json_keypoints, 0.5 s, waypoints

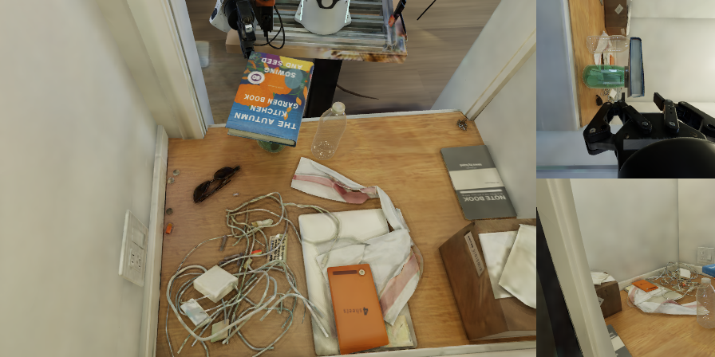R 333 -191 187, 94 35 0, 0 1 100, 66. Camera 1009 -83 815, -45 -5 -89, -10 100 0
{"arm": {"points": [221.1, -233.0, 187.7, 333.4, -191.1, 144.5, 333.4, -190.4, 230.3]}}

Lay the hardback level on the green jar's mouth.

{"arm": {"points": [221.9, -233.8, 186.1, 334.0, -191.7, 142.3, 334.3, -191.3, 228.7]}}
